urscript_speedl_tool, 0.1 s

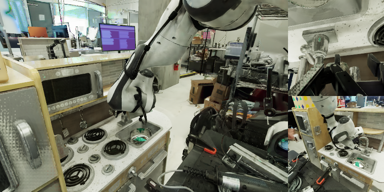R -119 408 732, -38 81 44, -76 0 -65, 47. Camera 529, 1 37 93, 100 -3 0

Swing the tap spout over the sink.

speedl(in_tool([-0.052, 0.011, 0.046, 0.00, 0.00, 0.00]), a=5)
rq_move(129)
